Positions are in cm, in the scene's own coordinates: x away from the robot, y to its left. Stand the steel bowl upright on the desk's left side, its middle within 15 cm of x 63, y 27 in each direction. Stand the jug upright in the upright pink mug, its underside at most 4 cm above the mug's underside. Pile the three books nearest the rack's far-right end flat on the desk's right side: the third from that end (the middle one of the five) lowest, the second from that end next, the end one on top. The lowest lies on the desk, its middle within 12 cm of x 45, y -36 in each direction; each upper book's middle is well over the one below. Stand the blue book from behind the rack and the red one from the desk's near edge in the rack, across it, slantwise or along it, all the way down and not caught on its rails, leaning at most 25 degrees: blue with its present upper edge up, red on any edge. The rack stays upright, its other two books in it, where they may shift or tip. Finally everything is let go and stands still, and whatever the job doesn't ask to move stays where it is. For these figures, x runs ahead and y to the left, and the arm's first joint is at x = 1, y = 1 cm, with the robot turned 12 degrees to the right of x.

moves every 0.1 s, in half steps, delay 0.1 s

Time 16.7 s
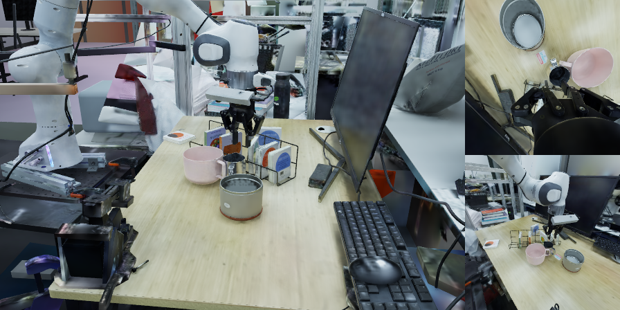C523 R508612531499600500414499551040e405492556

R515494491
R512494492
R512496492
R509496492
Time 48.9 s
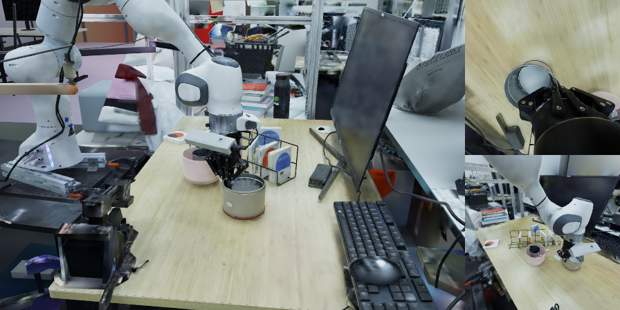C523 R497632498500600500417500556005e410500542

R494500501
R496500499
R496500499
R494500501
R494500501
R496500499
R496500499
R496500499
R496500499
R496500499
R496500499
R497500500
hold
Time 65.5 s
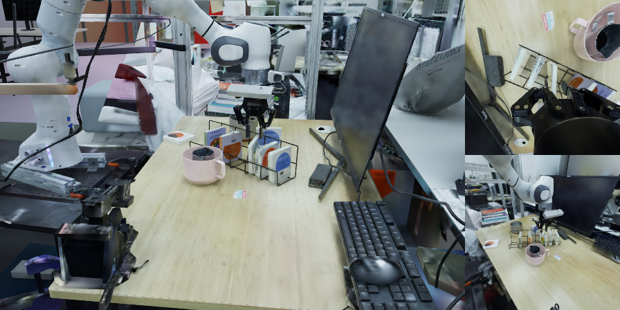C523 R518615558500600500405500532041e411497557

R502532494501494498500
R502542494
R505552497
R503554497
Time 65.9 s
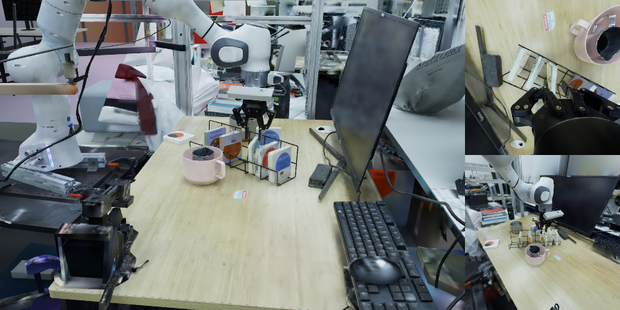C523 R517617557498600500405499530041e411497557

R500556497
R501542496
R504528495
R507516495
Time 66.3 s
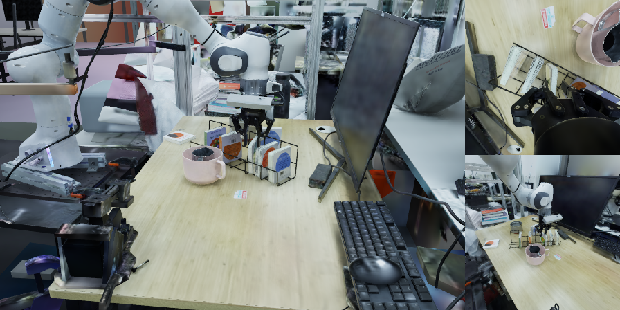C523 R516623557498600500404498529041e413499556

R508510496
R508510496
R505510497
R503510497
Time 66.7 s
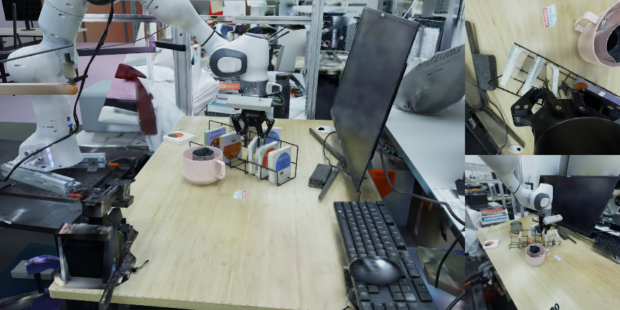C523 R517624557500600500404500529041e413499556

R501506498
hold
hold
hold
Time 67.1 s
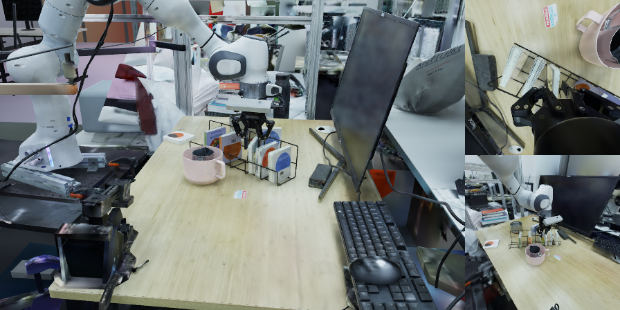C523 R517625557500600500404500529041e414500556

hold
R502498501500500500460
R502498501500500500460
R502498501500500500462
R502498501500500500472
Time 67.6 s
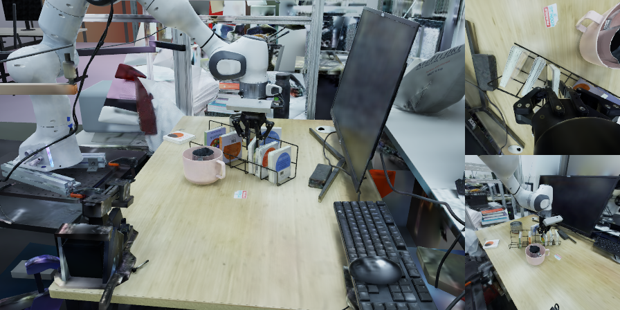C523 R517625557500600500404500529024e414500556

R502498501500500500481
R502498501500500500486
R502498501500500500486
R502498501500500500486
R502498501
R502498501
R502498501
R502498501
R494474501
R489450501
R489424501
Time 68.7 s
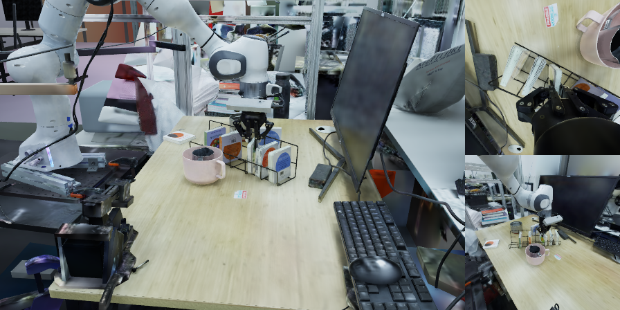C523 R517624557501600500404501529015e413499556

R487404500
R484386500
R484374500
R481366498503500505490
